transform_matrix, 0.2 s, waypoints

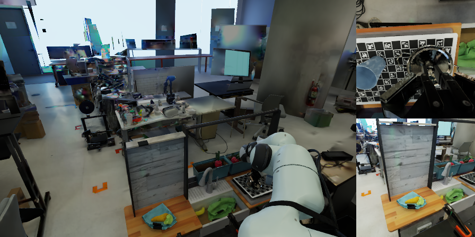R 586 -462 92, 0 0 -100, 0 100 0, 17. Camera -129 317 997, 85 -30 -43, -33 -94 0
matrix: -1.000 0.000 0.002 0.586 0.000 1.000 0.000 -0.462 -0.002 0.000 -1.000 0.092; gripper: 0.017

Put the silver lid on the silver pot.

matrix: -1.000 -0.001 0.000 0.586 -0.001 1.000 -0.003 -0.463 0.000 -0.003 -1.000 0.089; gripper: 0.004
